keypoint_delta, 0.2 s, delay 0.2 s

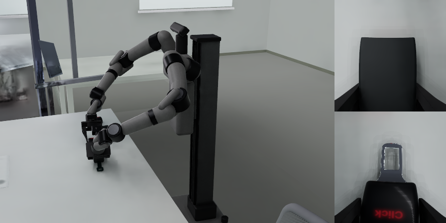R -364 804 1790, 14 73 -66, -98 -1 -21, 53. L -308 803 1609, -13 75 64, 98 -1 21, 48. Base. Camera 825, 0 34 94, 100 0 0

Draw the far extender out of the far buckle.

R499501502522501507477501496 L501502500528499507473500495 B500500500
